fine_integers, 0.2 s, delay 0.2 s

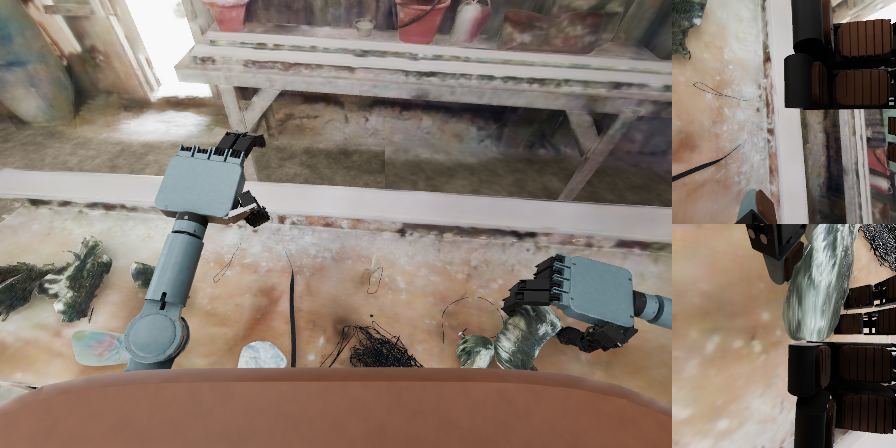R 311 -388 90, 1 3 -100, -74 -67 -2, 52, tips -69 -70 110, -88 -141 119, -59 -139 115, -14 -82 62, 5 -92 53. L 474 155 268, 33 -6 -94, 92 25 31, 128, tips -81 53 119, -110 196 99, -85 208 96, -12 82 60, 8 92 53. Base. Head 0 50. Camera 59 -1 679, 64 0 -77, 0 -100 0
31094,-38819,8961,-28485,12612,88,5184,-6939,-7002,10962,-8813,-14071,11874,-5881,-13929,11470,-1418,-8162,6154,549,-9186,5270,47423,15535,26843,17433,22230,2300,12779,-8064,5335,11910,-11017,19647,9933,-8455,20762,9602,-1205,8179,5962,823,9165,5258,0,0,0,1,8722

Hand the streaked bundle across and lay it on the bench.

27538,-41765,9100,-28783,12251,90,1,-6939,-7002,10962,-8809,-14062,11874,-5902,-13976,11479,-1418,-8167,6165,550,-9189,5277,47425,15521,26849,17420,22226,2295,13013,-8061,5361,11902,-10981,19580,9982,-8421,20696,9652,-1203,8151,5894,823,9167,5262,-1,2,0,-1,8714
